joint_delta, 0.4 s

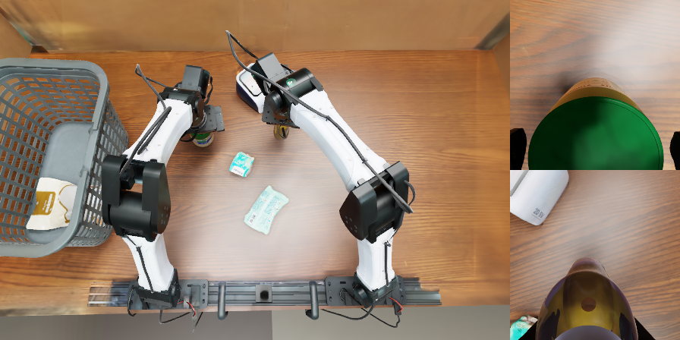R joints 29 122 115 -71 14 39, 429 -52 162, 34 -10 -94, -21 -98 2, 38. L joints -10 118 91 -48 -6 -20, 447 180 78, 27 5 -96, 17 -99 0, 89. Camera 29 34 896, 33 -1 -95, -2 -100 0

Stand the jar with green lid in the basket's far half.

R452477554424476444493 L500510477528498498499
